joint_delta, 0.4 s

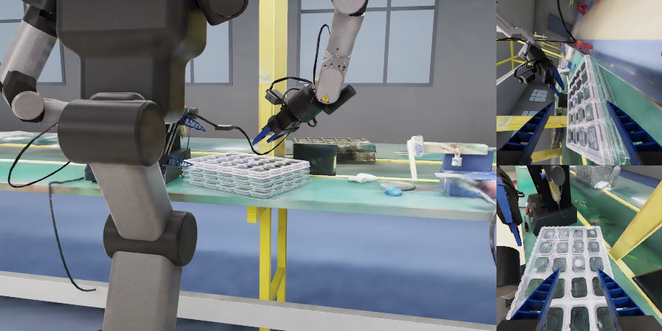R joints -49 -89 97 -99 161 31 123, 316 -247 137, 35 72 -60, 90 -44 0, 70. L joints 1 29 -32 -103 -85 -50 69, 214 -63 130, 5 -96 -29, -39 25 -89, 102. Camera -1062 -526 328, 96 23 -18, 23 -97 0

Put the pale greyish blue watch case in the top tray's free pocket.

done
